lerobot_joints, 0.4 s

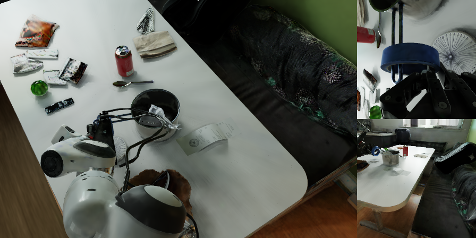R joints 71 63 -42 -90 -16 159 -17, 657 391 64, 63 -27 -73, -76 -2 -65, 14. Camera -25 231 1106, 57 -8 -82, -15 -99 0
{"j1.pos": 71.2, "j2.pos": 62.7, "j3.pos": -42.0, "j4.pos": -90.5, "j5.pos": -16.2, "j6.pos": 159.0, "j7.pos": -17.4, "grip.pos": 15}

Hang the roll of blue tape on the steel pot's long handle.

{"j1.pos": 70.9, "j2.pos": 62.1, "j3.pos": -41.6, "j4.pos": -90.6, "j5.pos": -16.5, "j6.pos": 158.9, "j7.pos": -17.6, "grip.pos": 0}
